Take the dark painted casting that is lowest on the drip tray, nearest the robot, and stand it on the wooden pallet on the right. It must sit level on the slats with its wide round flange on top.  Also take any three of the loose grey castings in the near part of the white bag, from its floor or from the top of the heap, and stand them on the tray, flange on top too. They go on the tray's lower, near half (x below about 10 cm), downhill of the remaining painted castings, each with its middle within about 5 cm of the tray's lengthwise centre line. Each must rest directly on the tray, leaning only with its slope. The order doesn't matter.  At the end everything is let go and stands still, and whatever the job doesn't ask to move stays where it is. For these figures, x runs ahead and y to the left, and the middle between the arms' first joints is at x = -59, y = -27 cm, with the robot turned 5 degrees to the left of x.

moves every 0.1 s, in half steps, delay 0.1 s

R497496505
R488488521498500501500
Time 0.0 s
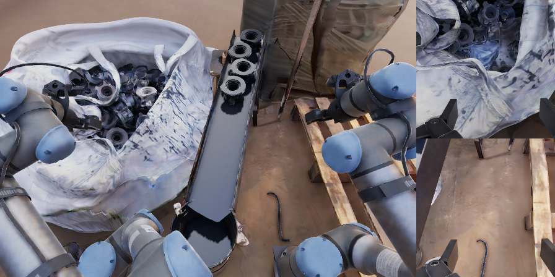C551 R594636378499588548600499504088 L394637374497588548600502502088

R474476546494502500500
R460466573492504500500
R446462596488504502500
R434462617488504502500
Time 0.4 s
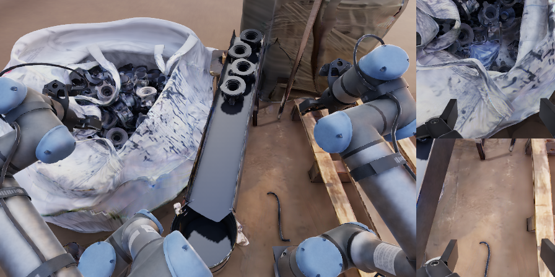C551 R588631390500590544600499502088 L394637374497588548600502502088

R420470634485504500500
R410482647485506498500
R402498656483506499500
R394516659483506499500
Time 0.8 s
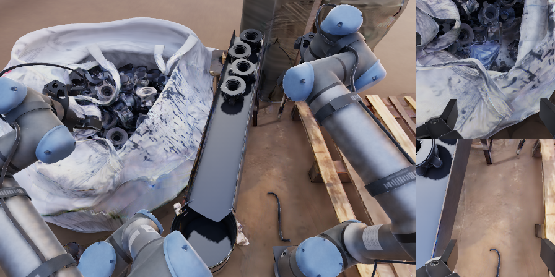C551 R572627416501594535600499499088 L394637374497588548600502502088

R390534658483506499500
R391550649485506498500
R396562637485506498500
R403570620487506498500
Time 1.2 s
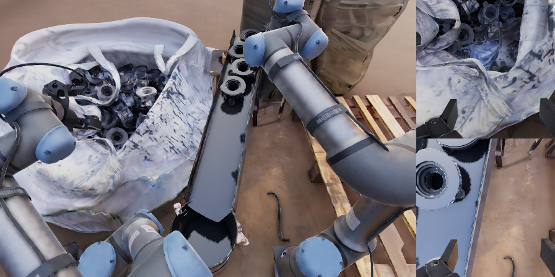C551 R553635443503597525600498495088 L394637374497588548600502502088

R413572605489506497500
R429568581491504497500
R447556558493504498500
R467536535
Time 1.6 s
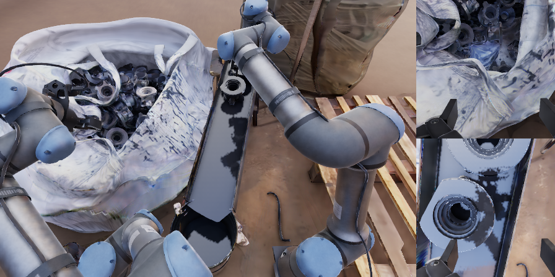C551 R539647459506598518600496493088 L394637374497588548600502502088

R484516515
R495504504
hold
hold
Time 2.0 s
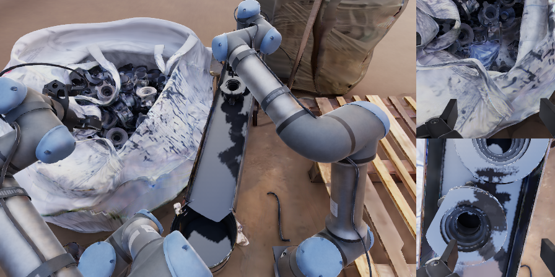C551 R538649461506598518600496492088 L394637374497588548600502502088

hold
R501508502500500500466
R501516502500500500466
R501524504498500501468
R503524503498500501484
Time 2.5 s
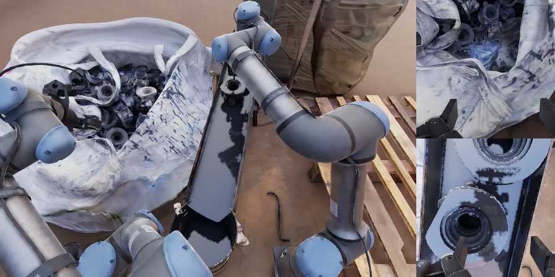C551 R537651462506598518600496492055 L394637374497588548600502502088

R505522503
R505524503
R505522503
R505520503
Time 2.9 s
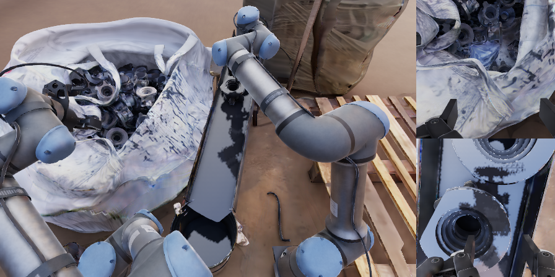C551 R538655462505598517600496492054 L394637374497588548600502502088

R505520503
R505518503
R503518503
R503520501
